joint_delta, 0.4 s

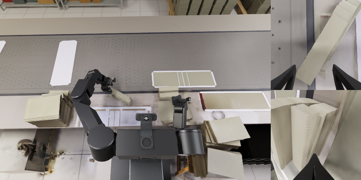R joints -8 6 -6 -106 -57 -64 52, 431 -255 81, 65 22 -73, -69 -22 -69, 0. L joints 68 -30 -80 38 14 -74 5, 535 251 93, -1 -48 -88, -100 0 1, 60. Camera -159 43 1249, 50 0 -86, 0 -100 -1

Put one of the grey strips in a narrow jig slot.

L549554365421278521836500
